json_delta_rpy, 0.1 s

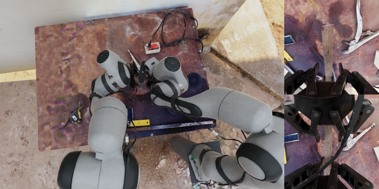R 509 9 133, 7 25 -96, 97 -26 0, 23. L 528 73 130, -10 -38 -92, 97 -26 0, 61. Camera 274 74 1086, 16 -2 -99, -13 -99 0

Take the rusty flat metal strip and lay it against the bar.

{"right": {"grip": 0.00}, "left": {"grip": 0.69}}
